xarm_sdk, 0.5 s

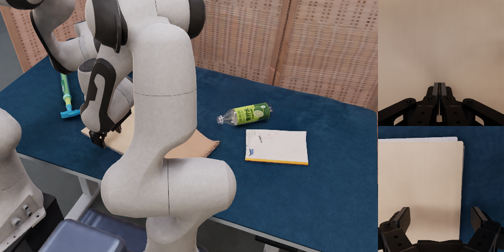R 333 138 26, 13 5 -99, -98 18 -11, 72. L 489 187 38, -7 -33 -94, -98 20 0, 1. Camera -378 -445 884, 68 28 -67, 38 -93 0
right.set_servo_cartesian([333.5, 138.3, 26.1, -173.5, 4.2, -100.2])
right.set_gripper_position(720)
left.set_servo_cartesian([489.1, 187.2, 37.9, 180.0, -19.4, -101.6])
left.set_gripper_position(9)

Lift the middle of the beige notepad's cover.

right.set_servo_cartesian([338.0, 142.3, 13.2, -173.9, 4.8, -100.4])
left.set_servo_cartesian([494.3, 183.9, 17.0, 179.9, -19.9, -101.9])
left.set_gripper_position(0)
